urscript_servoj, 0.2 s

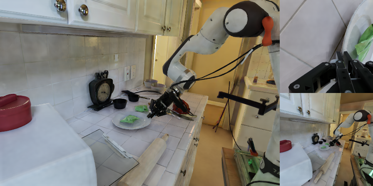R joints -12 23 -25 -125 78 126 -43, 539 -230 34, 54 46 -71, 56 43 71, 8. Camera 325 624 455, 30 -90 -31, -94 -33 6
servoj([-0.2113, 0.3965, -0.4410, -2.1777, 1.3536, 2.1910, -0.7426])
rq_move(232)

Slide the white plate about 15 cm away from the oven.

servoj([-0.2381, 0.4125, -0.4555, -2.1580, 1.3409, 2.1690, -0.7681])
rq_move(255)
